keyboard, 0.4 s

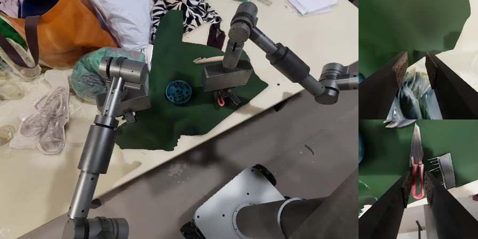R 152 697 420, 0 100 -1, 98 0 21, 20. L -168 700 331, -1 100 4, -96 0 -28, 28. Base. Camera 750, 0 91 42, 100 0 0

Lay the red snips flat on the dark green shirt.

R> a12 f1 s11 e1 x7 L> a11 f2 s2 k1 e1
